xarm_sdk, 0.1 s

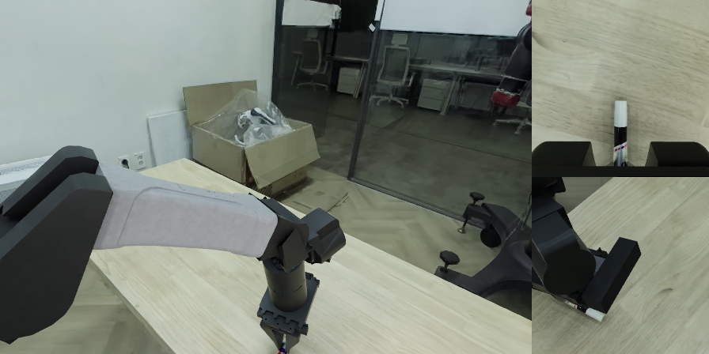R 513 -154 25, 30 3 -95, 25 -97 5, 12. Camera 218 -334 502, 70 56 -44, 64 -77 4
arm.set_servo_cartesian([512.6, -153.7, 25.0, 176.9, -17.2, 15.3])
arm.set_gripper_position(141)

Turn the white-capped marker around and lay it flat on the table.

arm.set_servo_cartesian([522.3, -156.0, 44.5, 173.2, -19.6, 46.3])
arm.set_gripper_position(0)
